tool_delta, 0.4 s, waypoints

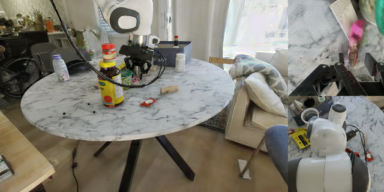R -49 259 741, -14 97 20, -95 -19 25, 41. Camera 280, -2 45 89, 100 6 0

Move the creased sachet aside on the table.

R500499500500500500460
